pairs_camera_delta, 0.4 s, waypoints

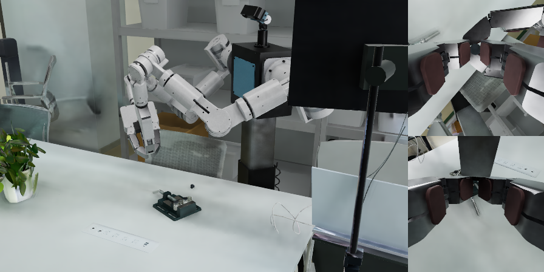R -228 83 1866, 28 77 -57, -96 22 -18, 16. L -232 53 1858, 0 61 79, -29 -76 59, 25. Camera 885, 0 -94 -34

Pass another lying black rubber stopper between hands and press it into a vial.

R: position x=+0 y=+0 z=+0 rotation rx=-0.1 ry=-0.1 rz=+0.0 grip=-1 | L: position x=+0 y=+1 z=+1 rotation rx=+0.0 ry=+0.0 rz=+0.1 grip=-5
